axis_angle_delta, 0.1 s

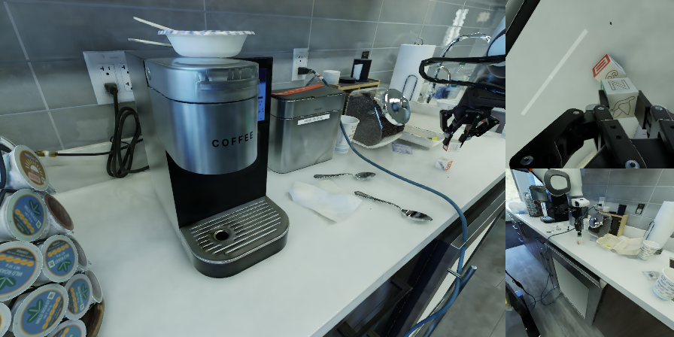R 581 -256 89, 12 -8 -99, 77 63 5, 31. Camera 347 617 367, 73 -48 -49, -55 -84 1

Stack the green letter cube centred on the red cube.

position: 0.2 -0.1 -0.6; rotation: -0.43 0.55 -0.71 0.1; gripper: 0.0
